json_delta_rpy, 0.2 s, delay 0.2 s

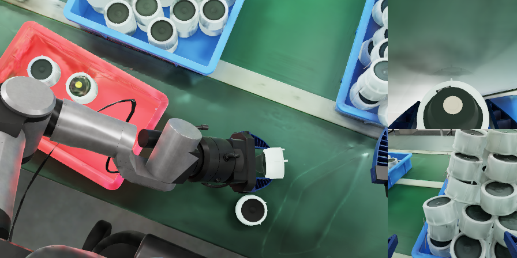R 431 -311 237, 92 28 -29, 28 -96 -5, 102. L 323 -106 45, 28 -67 -69, 91 41 -2, 62. Camera 183 12 1047, 15 6 -99, 36 -93 0

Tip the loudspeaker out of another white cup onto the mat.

{"left": {"position": {"x": 0.2, "y": 0.8, "z": 0.3}, "rotation": {"roll": -1.3, "pitch": -0.4, "yaw": 0.2}, "grip": 0.45}}
